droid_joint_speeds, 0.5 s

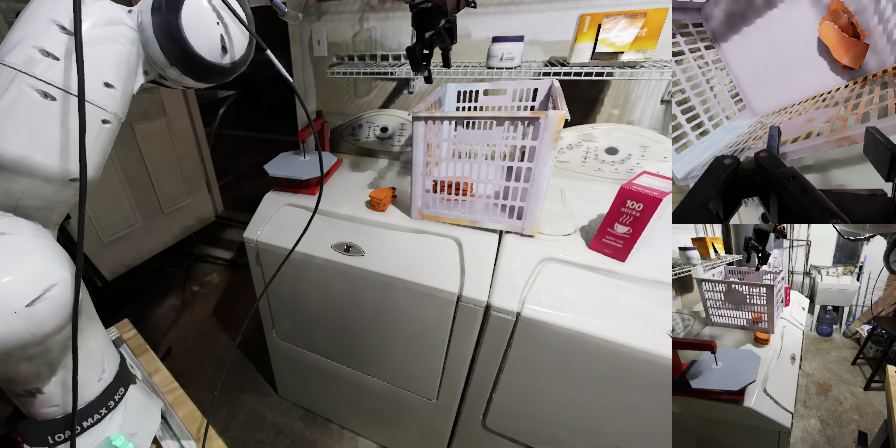R joints 2 39 -12 -47 5 111 -83, 830 -69 338, 41 -8 -91, -89 18 -42, 64. Camera 44 -455 449, 62 58 -52, 67 -75 -4

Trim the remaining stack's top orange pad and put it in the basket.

[0.39, -0.51, -0.13, -1.03, -0.04, 0.51, 1.19, 0.27]
